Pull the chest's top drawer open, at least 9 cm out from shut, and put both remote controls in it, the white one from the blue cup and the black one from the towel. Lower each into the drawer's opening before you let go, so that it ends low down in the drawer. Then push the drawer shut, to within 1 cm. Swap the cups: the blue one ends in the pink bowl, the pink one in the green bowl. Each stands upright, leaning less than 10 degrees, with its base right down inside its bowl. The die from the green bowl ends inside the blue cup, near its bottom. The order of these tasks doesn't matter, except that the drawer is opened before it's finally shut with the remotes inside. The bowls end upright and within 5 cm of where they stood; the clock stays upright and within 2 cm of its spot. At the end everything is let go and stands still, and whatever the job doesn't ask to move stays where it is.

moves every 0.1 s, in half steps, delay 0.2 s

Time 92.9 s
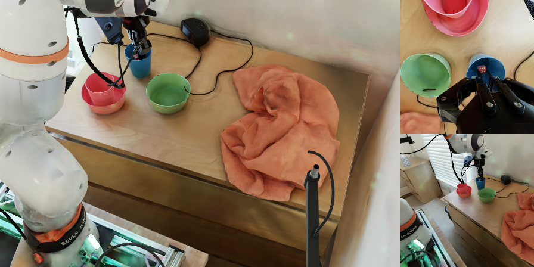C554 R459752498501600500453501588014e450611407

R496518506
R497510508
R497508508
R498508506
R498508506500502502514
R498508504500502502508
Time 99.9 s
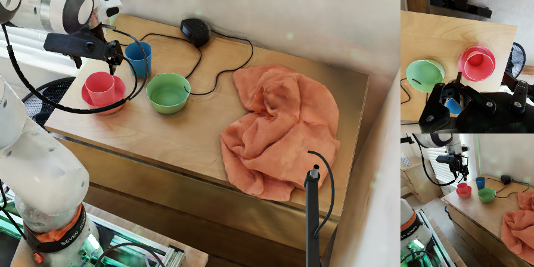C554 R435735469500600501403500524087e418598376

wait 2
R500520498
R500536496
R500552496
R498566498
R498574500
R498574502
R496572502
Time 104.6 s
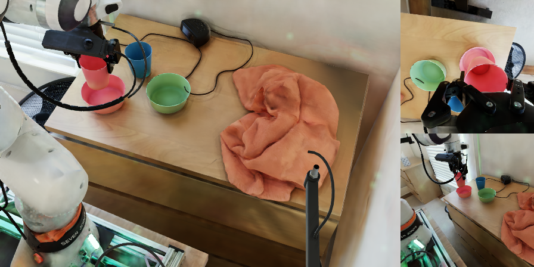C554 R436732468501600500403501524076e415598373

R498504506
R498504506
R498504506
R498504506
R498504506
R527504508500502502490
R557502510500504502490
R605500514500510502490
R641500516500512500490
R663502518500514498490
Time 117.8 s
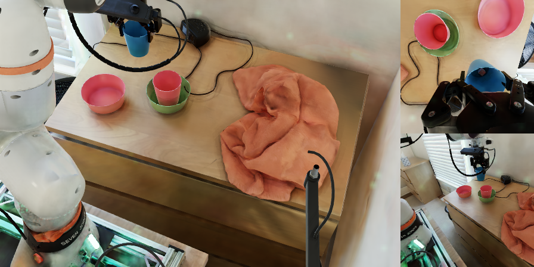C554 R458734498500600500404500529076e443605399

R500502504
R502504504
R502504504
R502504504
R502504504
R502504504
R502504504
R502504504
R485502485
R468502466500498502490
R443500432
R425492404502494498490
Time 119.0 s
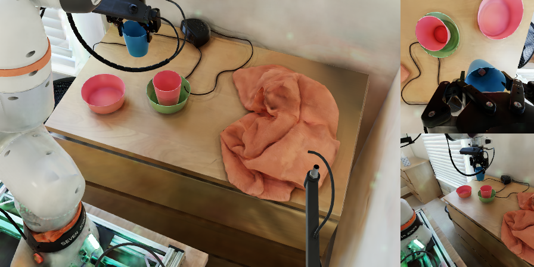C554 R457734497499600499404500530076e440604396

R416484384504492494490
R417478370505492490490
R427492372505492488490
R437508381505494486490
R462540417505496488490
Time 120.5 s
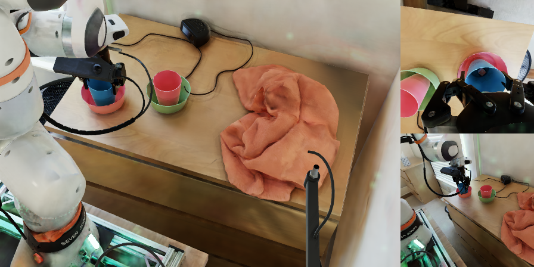C554 R436753468500600499403500523076e432601391

R497508510
R497508510502502500514
R497508510502502500512
R497508510502502500512
R497508508502500500510
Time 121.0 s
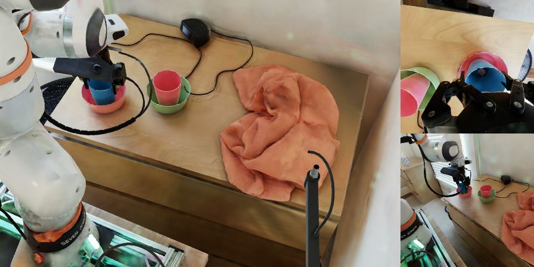C554 R436753468500600500403500524078e433601392

R500504506
R500500504
R502496502
R502494500
R502494498
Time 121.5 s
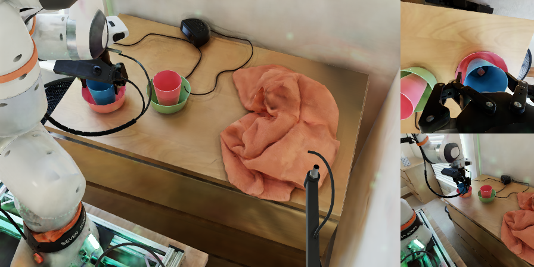C554 R435754470499600500403499524087e435602393

R502494498
R502494496
R502488496
R502482496
R502482496
R502484496
R498486494
R499490492
R497490492
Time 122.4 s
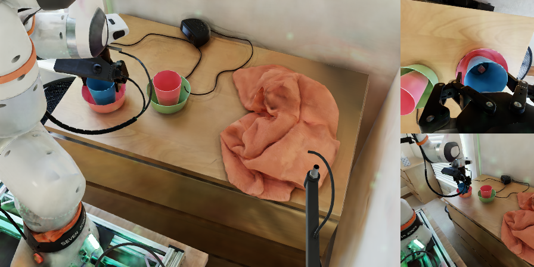C554 R436753470500600501403500524087e434602393

R497490490
R499492490
R501492492
R503496492
R502500494
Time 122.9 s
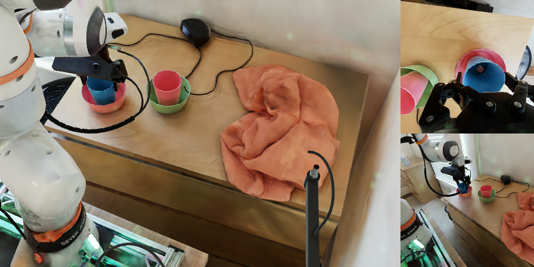C554 R435752470500600501403500524087e433601392

R502504494
R500504496
hold
hold
R498502504
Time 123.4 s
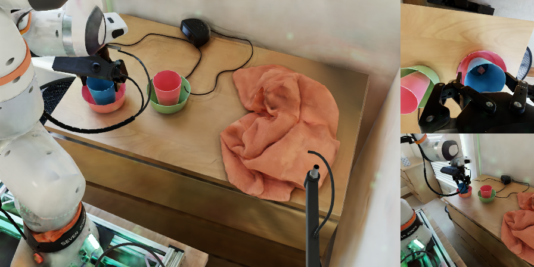C554 R436752469500600500403500524087e432601391

R498502504
R498502504
R498502504
R498502504
R498502504
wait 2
R498480502
R498456500
R500420500
R508388497
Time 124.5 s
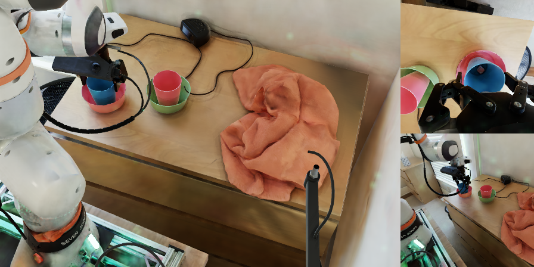C554 R435751470498600501403498524087e429600388

R508368497498498494500
R504358496498498494500
R498378496
R496400496
R496436496
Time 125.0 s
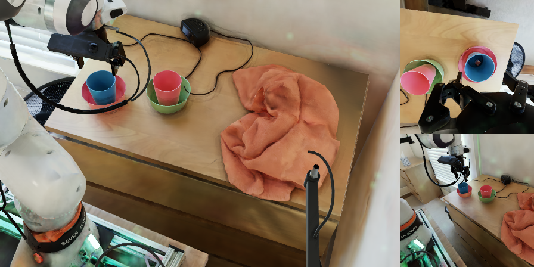C554 R436732470500600500403500524087e417598377

R496464496
R494482498
R494490500
R492490499
R492490499
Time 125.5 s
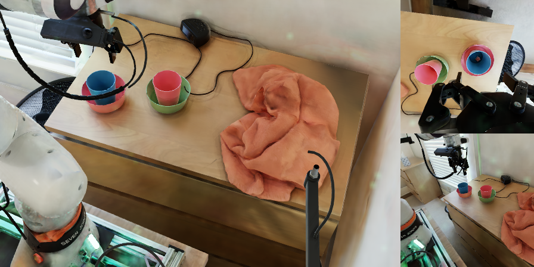C554 R437726469502600501403502524087e411599369

R492490501
R494492504
R496494504
hold
hold
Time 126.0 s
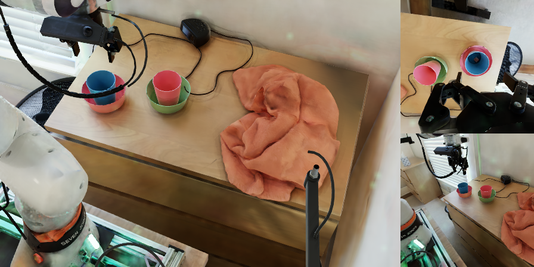C554 R436724469500600500403500524087e411598369

hold
hold
hold
hold
hold
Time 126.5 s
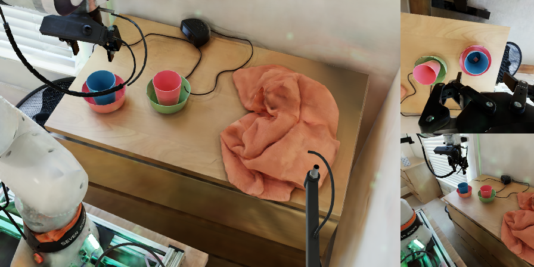C554 R435724469500600500403500524087e411598369

hold
hold
hold
hold
hold
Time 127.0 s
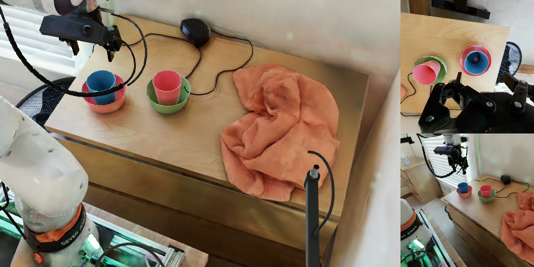C554 R435724469500600500403500524087e411598369

hold
hold
hold
hold
hold
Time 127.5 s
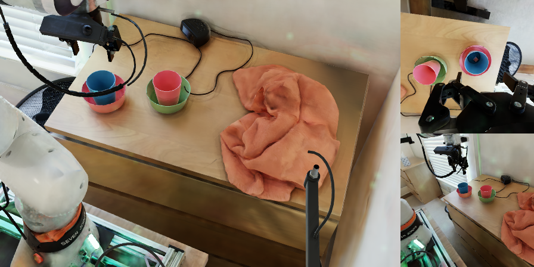C554 R435724469500600500403500524087e411598369

done
